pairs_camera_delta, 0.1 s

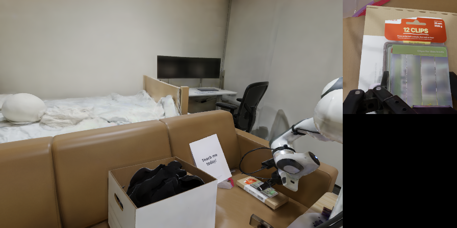R 536 434 1005, -35 67 65, 84 -9 54, 81. Camera 736, 3 -96 -27

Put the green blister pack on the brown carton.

position x=+0 y=+0 z=+0 grip=+8
